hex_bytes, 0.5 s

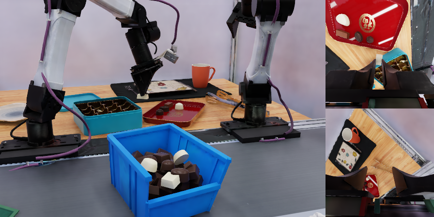R 303 96 1242, 21 74 64, 83 21 -52, 84. L -60 262 1080, 35 93 -10, -11 -7 -99, 20. Camera 354, 0 29 96, 100 0 0

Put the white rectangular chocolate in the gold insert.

8008008008008008000005067F66D297581347DEA4
